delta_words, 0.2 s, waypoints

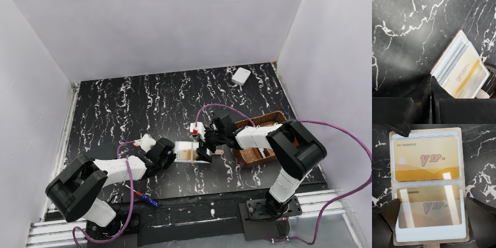R 33 864 421, -80 60 6, 8 0 100, 90. L -79 873 393, 12 75 65, 60 -58 55, 0. Camera 891, -2 84 54, 100 2 0

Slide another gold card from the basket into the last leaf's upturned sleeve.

R left 3 near 2 tipnear 1 open 1 L left 7 down 8 near 6 tipnear 2 tipleft 2
